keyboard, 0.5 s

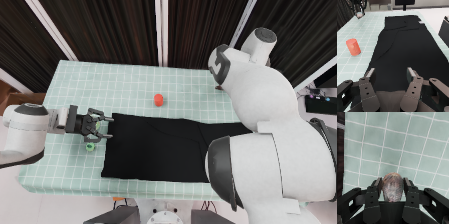R 290 794 438, -2 100 2, 17 3 -98, 38. L -233 764 224, 88 47 1, 0 3 -100, 56. Camera 864, 1 93 36, 100 -1 0

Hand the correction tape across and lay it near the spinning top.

R> a135 r10 s67 e4 x38 L> d73 r11 w24 z10
